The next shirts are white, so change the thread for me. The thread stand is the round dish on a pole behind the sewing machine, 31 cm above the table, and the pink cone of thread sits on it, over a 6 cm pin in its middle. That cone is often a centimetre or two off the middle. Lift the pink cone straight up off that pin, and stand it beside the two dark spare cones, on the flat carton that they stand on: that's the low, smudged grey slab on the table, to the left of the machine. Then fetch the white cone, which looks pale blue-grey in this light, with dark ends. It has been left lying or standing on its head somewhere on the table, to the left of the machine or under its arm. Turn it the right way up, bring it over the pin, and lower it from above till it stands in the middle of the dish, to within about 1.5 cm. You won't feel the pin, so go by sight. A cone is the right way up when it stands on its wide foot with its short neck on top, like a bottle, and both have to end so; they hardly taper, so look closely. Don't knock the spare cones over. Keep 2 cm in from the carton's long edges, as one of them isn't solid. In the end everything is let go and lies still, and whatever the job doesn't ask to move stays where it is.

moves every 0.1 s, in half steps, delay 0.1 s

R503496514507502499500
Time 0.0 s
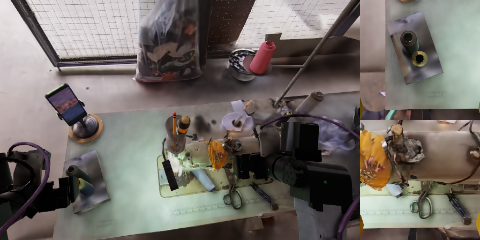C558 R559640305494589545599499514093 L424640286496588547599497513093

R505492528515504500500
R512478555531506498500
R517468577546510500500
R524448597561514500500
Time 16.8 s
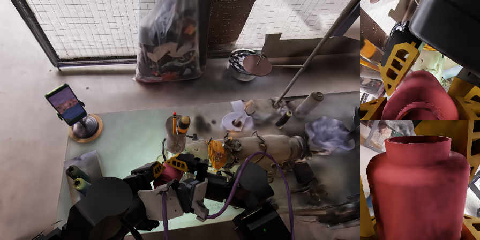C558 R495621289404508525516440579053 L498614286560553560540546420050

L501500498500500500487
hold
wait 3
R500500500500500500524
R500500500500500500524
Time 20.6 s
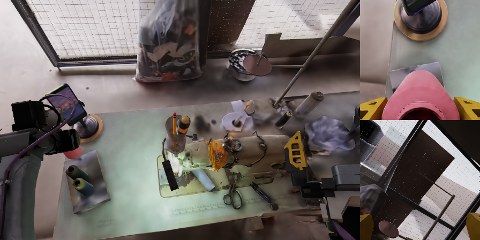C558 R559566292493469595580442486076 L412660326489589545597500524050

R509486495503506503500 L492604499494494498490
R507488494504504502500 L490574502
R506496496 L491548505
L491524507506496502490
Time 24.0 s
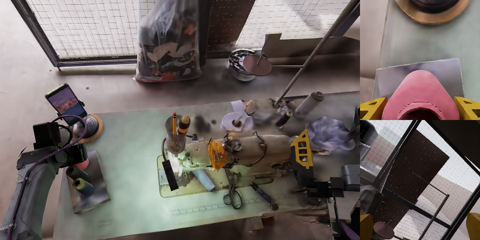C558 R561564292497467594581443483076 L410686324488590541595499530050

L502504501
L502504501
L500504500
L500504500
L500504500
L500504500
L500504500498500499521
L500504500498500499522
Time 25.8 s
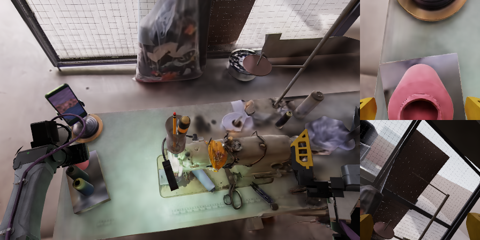C558 R561564292497467594581443483076 L410681322488591540596500529070

L620388453494548508500
L648402447492560510500
L653410441491566511500
L648410432493568512500
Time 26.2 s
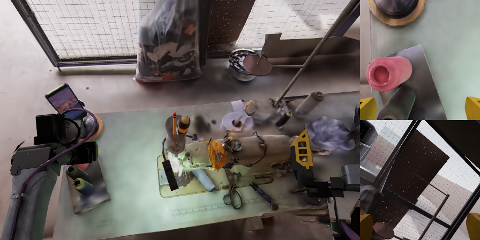C558 R561564292497467594581443483076 L424666320493590543599503511070

L640408426496570514500
L636408420500570515500
L632412413502572516500
L628416408504572517500
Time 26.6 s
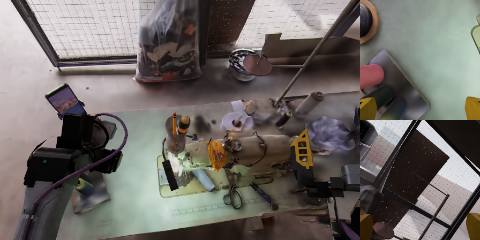C558 R561564292497467594581443483076 L450652313505590544595510470070

L622420406506574516500
L618426406506574516500
L615434407508576516500
L614440409510576517500
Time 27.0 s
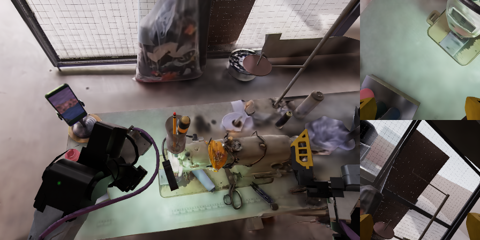C558 R561564292497467594581443483076 L472640303517588545575518436070

L615458414509578521500
L613474422508576523500
L619506439505576530500
L622532452502574536500
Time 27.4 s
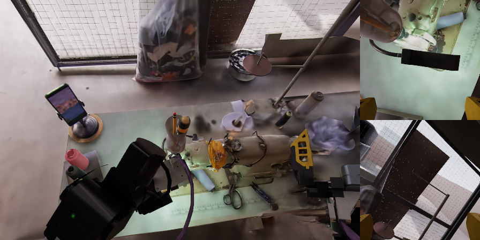C558 R561564292497467594581443483076 L494631291530586542541528413070

L623558465500570541500
L620572473501566544500
L613586478502562546500
L608598480504560547500
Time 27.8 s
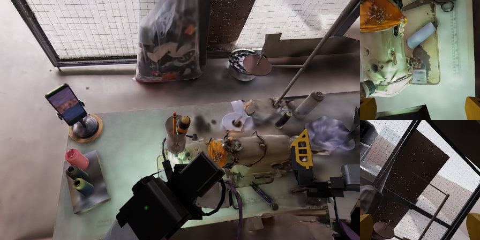C558 R561564292497467594581443483076 L516640287528591531501532405070

L599608486506558548500
L593612489508556547500
L586618497510554548500
L581624504515554547500
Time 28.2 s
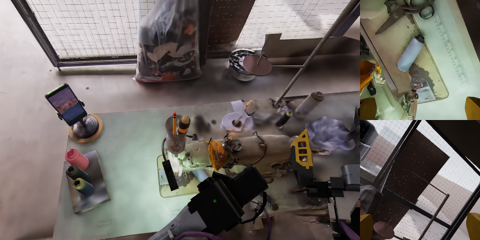C558 R561564292497467594581443483076 L535658286516595526466530411070

L559626519517552553500
L541622530522550555500
L510604548527546559500
L486590555529544564500
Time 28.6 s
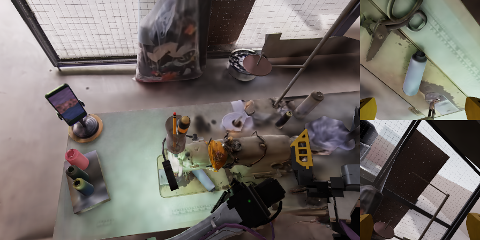C558 R561564292497467594581443483076 L545679289499596529438522424070

L475566555528538557500
L471554553525532549500
L475538539518522534500
L477538525511512526500
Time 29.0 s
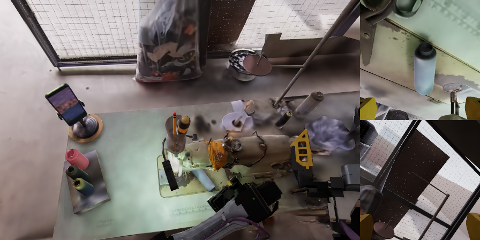C558 R561564292497467594581443483076 L544689297485590541423515438070

L481526514506506518500
L485512509503504512500
L481512503501502513500
L481512499501500513500
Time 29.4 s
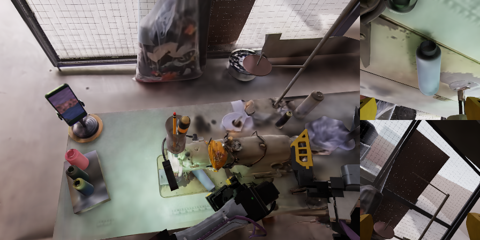C558 R561564292497467594581443483076 L544692300482587546419514443070

L481512499501500513500
L481512499499500513500
L482514497499500513500
L484514496498500510500
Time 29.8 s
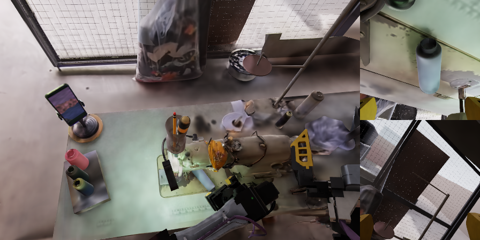C558 R561564292497467594581443483076 L543692300481586547419513443070

L485512494496500509500
L489508495497500507500
L493504497
L496504498
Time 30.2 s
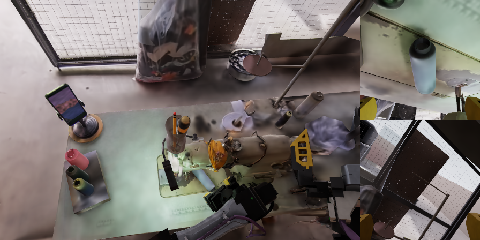C558 R561564292497467594581443483076 L541693300478586546418510443070

hold
hold
L502496501
L502496501
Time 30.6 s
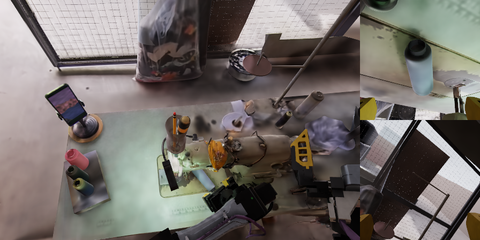C558 R561564292497467594581443483076 L541694300477586546418508443070

L504496502
L504496502
L504496502
L504496502
L504496502
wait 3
